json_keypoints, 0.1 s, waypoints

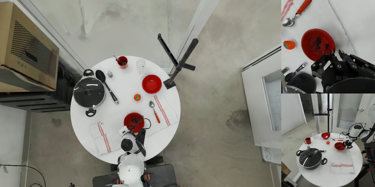R 455 -48 72, 17 -5 -98, -93 32 -17, 27. Camera 470 -126 1424, 20 -3 -98, -16 -99 0
{"arm": {"points": [434.7, -42.4, 189.8, 476.4, -55.8, 75.7, 432.8, -40.9, 67.6]}}

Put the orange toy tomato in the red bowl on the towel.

{"arm": {"points": [435.6, -43.5, 191.4, 475.8, -56.9, 76.8, 432.8, -42.3, 69.3]}}
